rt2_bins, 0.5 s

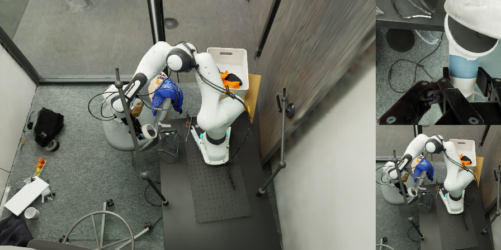R 439 -59 184, -40 51 -76, 13 85 51, 35. Camera 224 604 1586, -4 -45 -89, -100 10 0

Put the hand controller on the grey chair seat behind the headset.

0 134 127 128 128 128 129 255
